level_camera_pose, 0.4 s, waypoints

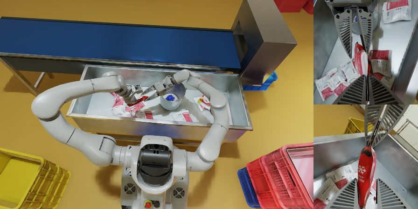R -79 1017 693, -82 53 -19, -49 -52 70, 40. L -135 968 633, 17 93 32, 31 26 -91, 3. Camera 1285, 1 85 53, 100 -1 0
R480754423418553481451448570040 L466742408517593532531526409003

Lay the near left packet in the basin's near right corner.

R480755423418554481451448570000 L466742408516593532532526409000
